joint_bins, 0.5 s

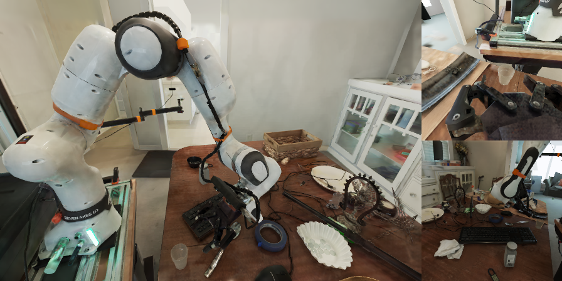R joints -9 36 -4 -117 -20 95 -11, 301 -168 101, -86 -18 -48, -18 98 -3, 86. Camera 238 -499 609, 28 85 -45, 95 -32 -1

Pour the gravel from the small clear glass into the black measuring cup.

130 128 126 128 129 128 128 248
